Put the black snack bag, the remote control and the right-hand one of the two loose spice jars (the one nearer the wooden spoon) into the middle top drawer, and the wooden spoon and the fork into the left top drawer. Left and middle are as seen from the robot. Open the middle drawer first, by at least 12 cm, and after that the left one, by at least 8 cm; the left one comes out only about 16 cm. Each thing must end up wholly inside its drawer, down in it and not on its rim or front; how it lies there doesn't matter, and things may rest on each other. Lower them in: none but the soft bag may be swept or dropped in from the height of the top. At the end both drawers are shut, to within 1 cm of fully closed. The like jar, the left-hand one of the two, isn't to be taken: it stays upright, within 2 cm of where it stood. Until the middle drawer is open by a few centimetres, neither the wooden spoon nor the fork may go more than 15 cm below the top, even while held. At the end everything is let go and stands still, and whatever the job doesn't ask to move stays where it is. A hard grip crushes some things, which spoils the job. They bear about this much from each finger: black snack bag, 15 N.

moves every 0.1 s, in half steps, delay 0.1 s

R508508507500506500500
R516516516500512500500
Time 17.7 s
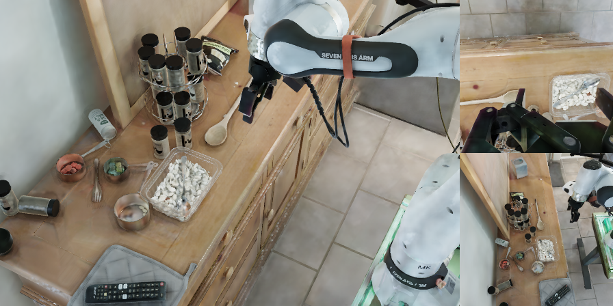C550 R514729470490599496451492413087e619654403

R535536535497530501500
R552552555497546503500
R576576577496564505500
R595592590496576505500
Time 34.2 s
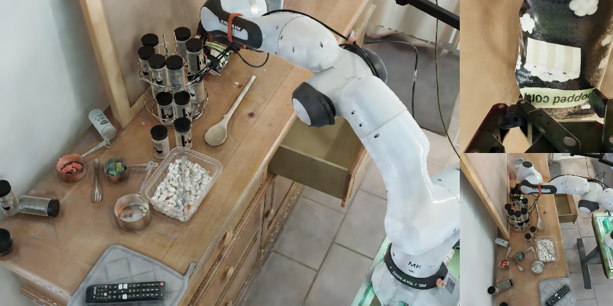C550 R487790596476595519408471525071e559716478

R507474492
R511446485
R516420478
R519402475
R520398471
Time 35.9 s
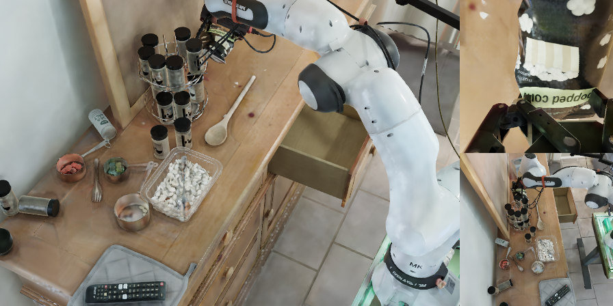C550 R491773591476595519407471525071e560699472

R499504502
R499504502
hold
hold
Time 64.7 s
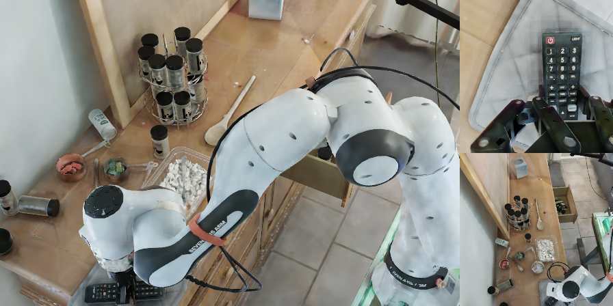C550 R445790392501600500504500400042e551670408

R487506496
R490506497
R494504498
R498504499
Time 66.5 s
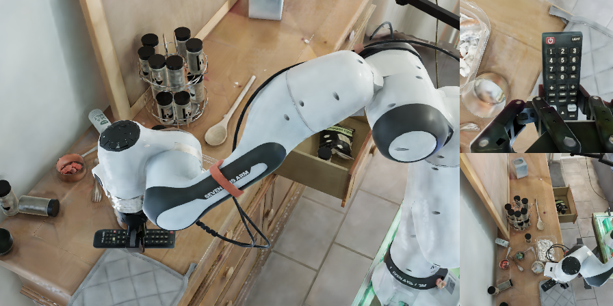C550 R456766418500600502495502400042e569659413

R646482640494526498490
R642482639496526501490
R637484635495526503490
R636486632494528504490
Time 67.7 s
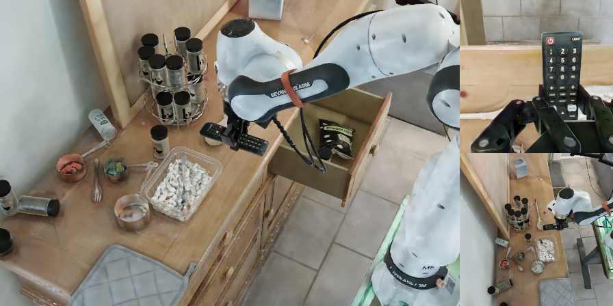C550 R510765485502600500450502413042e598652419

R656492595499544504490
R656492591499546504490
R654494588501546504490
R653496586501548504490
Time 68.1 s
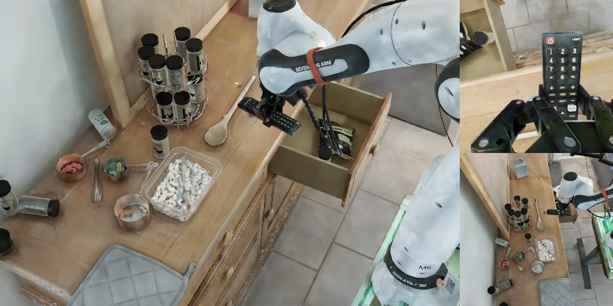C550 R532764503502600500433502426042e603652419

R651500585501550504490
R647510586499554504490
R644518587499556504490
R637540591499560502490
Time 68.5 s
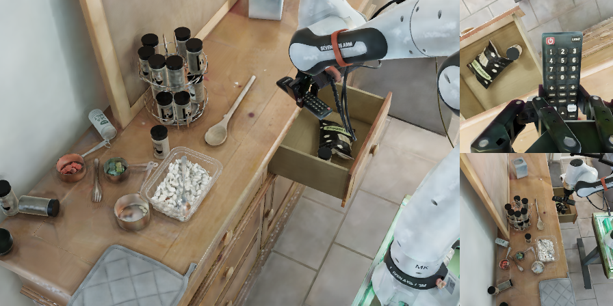C550 R555765518501600501417501444042e605652421

R627560594499564502490
R601600585497566501490
R577630573497566501490
R556656569496558501490
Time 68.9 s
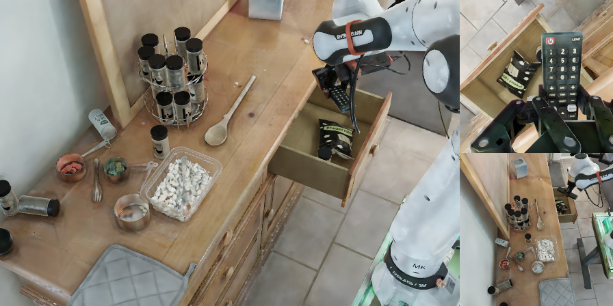C550 R573776532500600502404500471042e600654430

R545668567496552499490
R543670575496538499490
R542668583496526499490
R541664589498516499490
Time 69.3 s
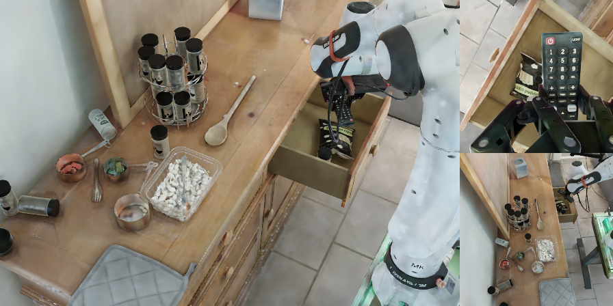C550 R579801541501600501400501492042e586663447

R537662592497510501490
R533652586499506502490
R528642581499504504490
R521618564499504504490
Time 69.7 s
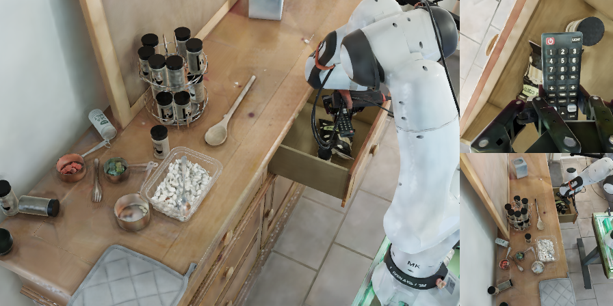C550 R585824552503600500400503494042e578678465

R513596551500504506490
R503570535502504507490
R497550522502504507490
R495524515502504507490
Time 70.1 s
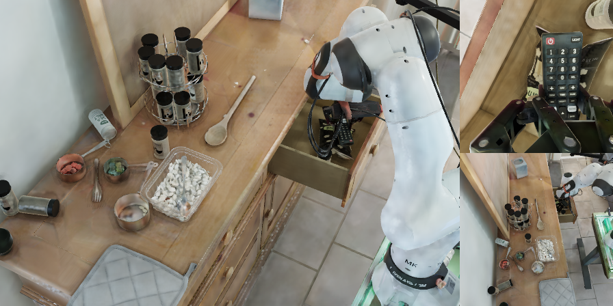C550 R588839556503600499400503493042e577690475

R496506511502506507490
R497492510502506507490
R498486508502506507490
R498486506502506507490
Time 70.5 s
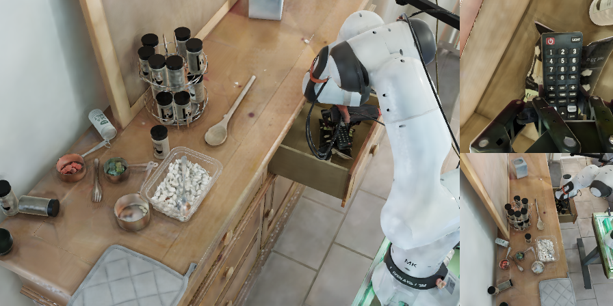C550 R587841557503600499400503493042e577693477

R499486504500506506490
R499488502501504504490
R498488499
R497490497
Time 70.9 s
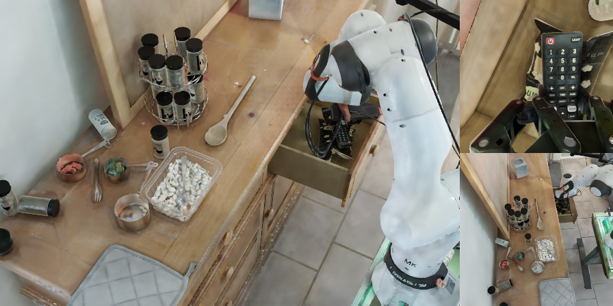C550 R588841558501600500400501496042e577693477

R496490494
R496492492
R499496491
R501498490
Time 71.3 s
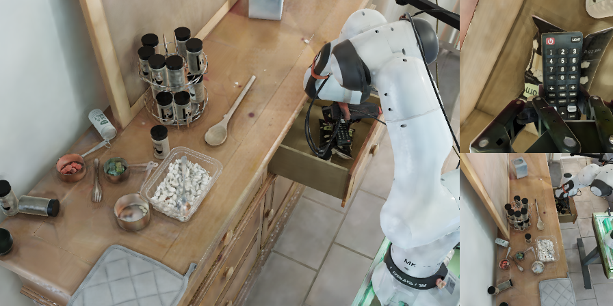C550 R587840559500600501400500496042e578692477

R501500490
R501500490
R500500494
hold
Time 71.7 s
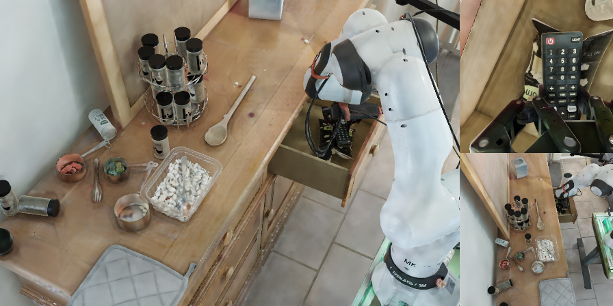C550 R587840558500600500400500496042e578692477

hold
hold
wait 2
R500500500500500500520
R502500501500500500520
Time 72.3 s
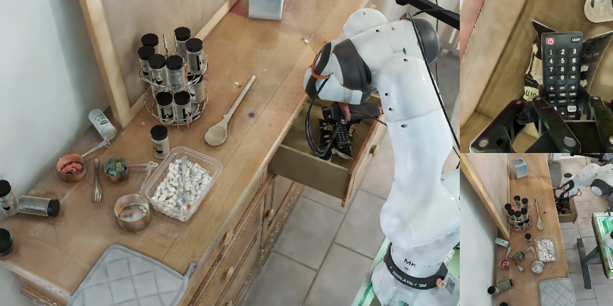C550 R587840558500600500400500496042e578691477

R502500501500500500520
R500500500500500500514
R500482494500500500505
R499462489
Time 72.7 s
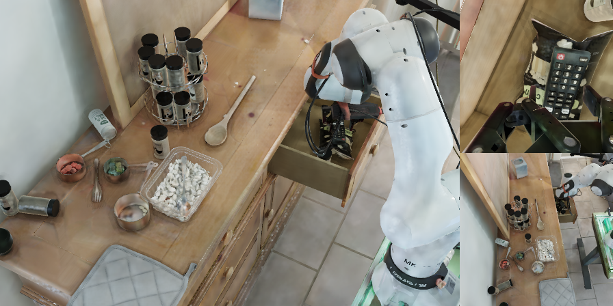C550 R587839558500600500400500496062e578690476

R502424473497508501500
R505390458497518503500
R519374435493546508500
R530370415490570511500
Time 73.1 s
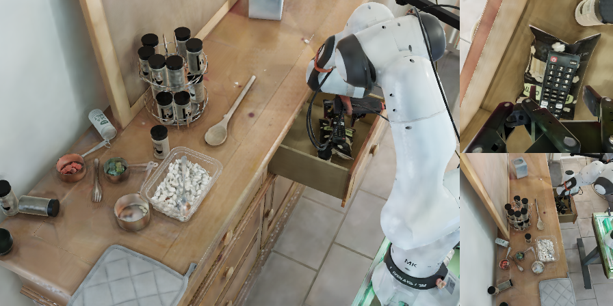C550 R587828555497600499400497503062e580683470

R539392405489588515500
R546416404488596517500
R549446409487600519488
R552466412486602518488
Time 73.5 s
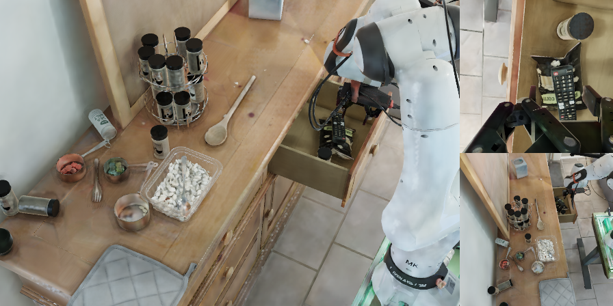C550 R594814543487599496411490545060e586670460

R556482419486602518480
R558490424486602518489
R560500431486602518480
R559506435486602518488
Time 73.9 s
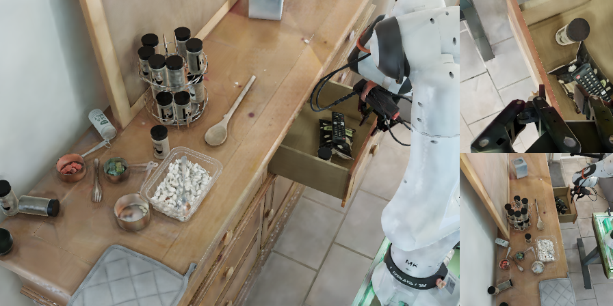C550 R602812531476597498445488583039e592665454

R552522443487602519483
R548538450486602518491
R535576463486602517493
R525610475485602514500
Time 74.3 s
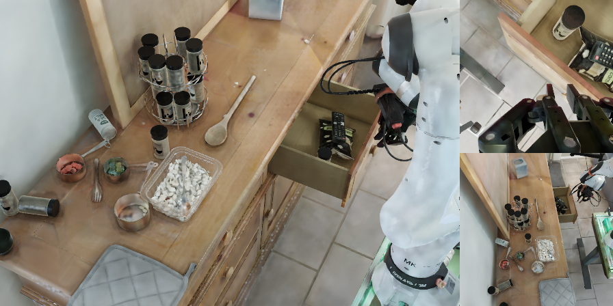C550 R607816523465594506487489599022e595664454

R512640489484592510500
R508662496481582506500
R494646513483560501500
R482622530486542498500
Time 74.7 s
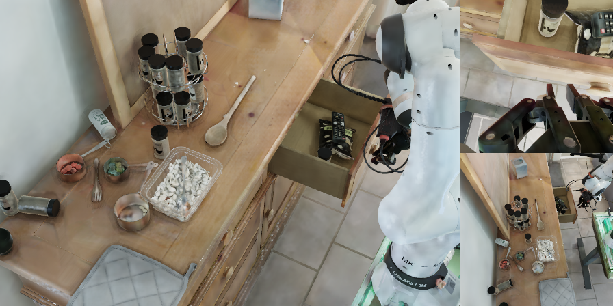C550 R604833518459590518536498593022e594672464

R468584546493526496500
R457556555497516497500
R434536567506512506500
R408524577515508519500
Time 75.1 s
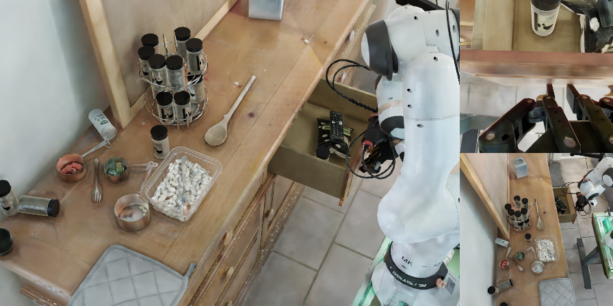C550 R597841523459589520544500590022e590679471

R384520584520504528500
R374518589524502535500
R372516591527500538500
R372516591527500540500
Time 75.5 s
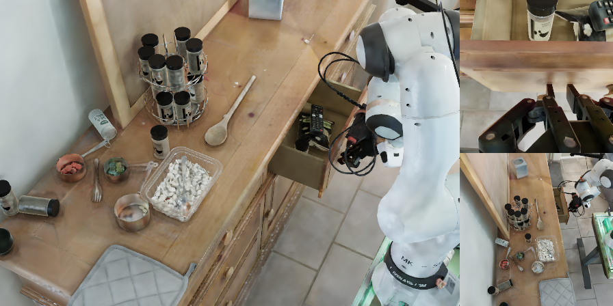C550 R579841532446579530545497589022e589683474

R374518589527500540500
R374520589527500538500
R385522581522500530500
R396524574515500524500
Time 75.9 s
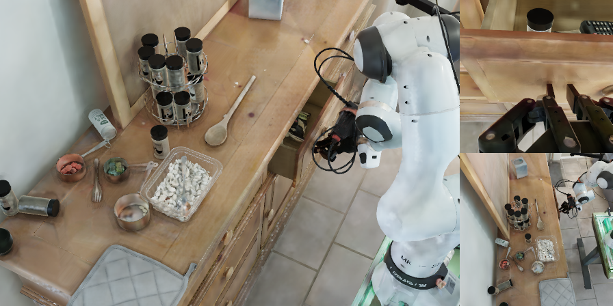C550 R563840541433563539545494589022e589688478

R412526564506500513500
R422526559502502507500
R440526550
R452528539
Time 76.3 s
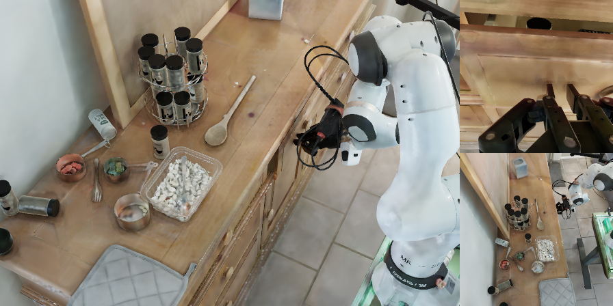C550 R550839549427555542545492589022e587693480

R462530532494504498500
R469532526493504496500
R471534524493504496500
R471534524493504496500
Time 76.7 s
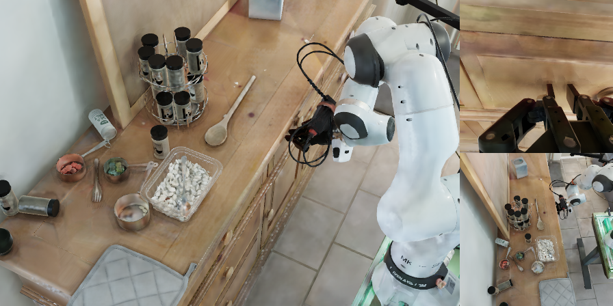C550 R544839552427554542544491589022e585694481

R469532526492504498500
R461532529492504498500
R459530529492504498500
R460530527492504499500
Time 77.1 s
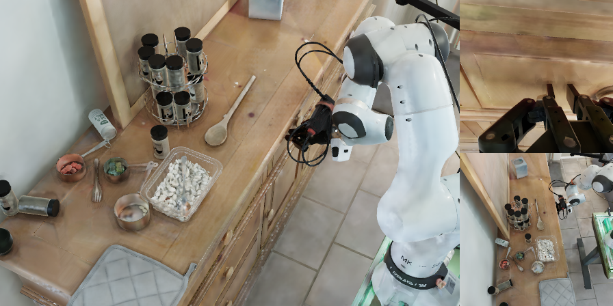C550 R544839553428555542545490589022e585695481

R458528526494504500500
R458528524494502500500
R458528524494502500500
R458526524493502502500
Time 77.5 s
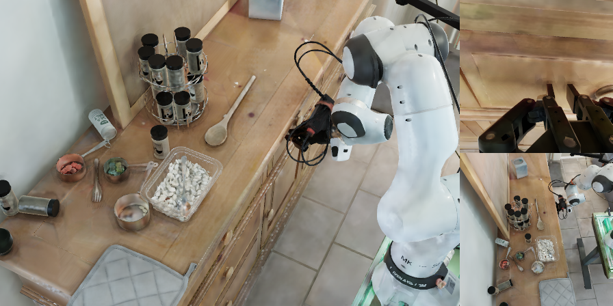C550 R545839553428555542545491589022e584695481

R458526524493502502500
R458526524495502503500
R487514508
R515500494
R526502479
R535502463
R548508425489502501500
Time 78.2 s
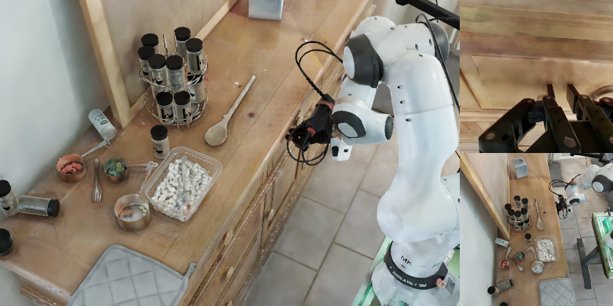C550 R545839553428554543546491588022e585694481

R554512393485500501500
R525510357469498505517
R496504337455496510517
R462498326441496512530
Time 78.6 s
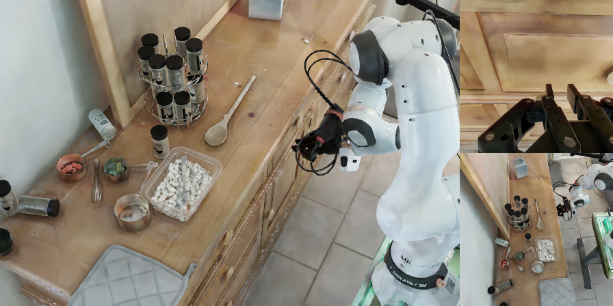C550 R549840537426556537545501589033e587690479

R441494325434498516522
R430494326434498514528
R430496326437500513520
R432498327444500511520
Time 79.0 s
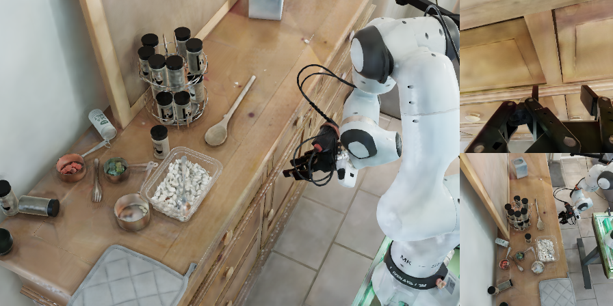C550 R538839513420557519542530586065e586686476

R434500327451500509512
R434500329461502509508
R434500334470504507500
R433502337481508506500
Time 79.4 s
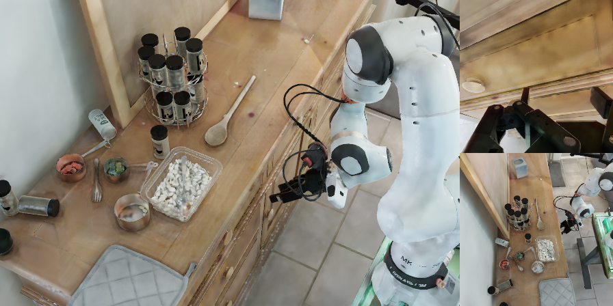C550 R526838488416554507538548579078e582685473

R432502339490508505500
R431504343494506504500
R429510349497506503500
R421520388
